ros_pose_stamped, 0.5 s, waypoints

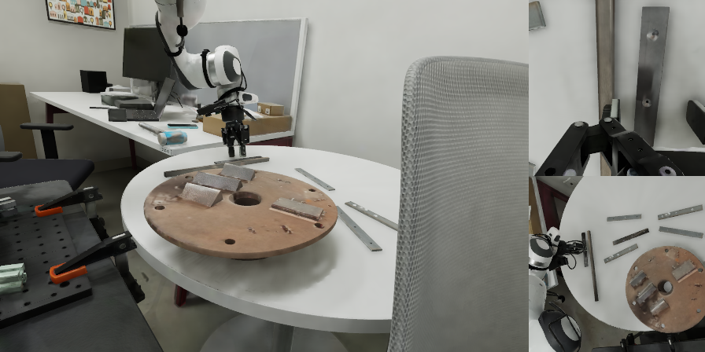R 651 321 18, 2 -27 -96, -5 96 -27, 61. Camera 150 -499 298, 57 75 -34, 81 -58 9
pose: {position: {x: 0.6514, y: 0.3210, z: 0.0177}, orientation: {x: -0.028, y: 0.990, z: -0.137, w: 0.004}}
gripper: {position: 0.0605}

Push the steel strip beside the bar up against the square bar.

pose: {position: {x: 0.6576, y: 0.2926, z: 0.0140}, orientation: {x: -0.029, y: 0.990, z: -0.137, w: 0.004}}
gripper: {position: 0.0601}
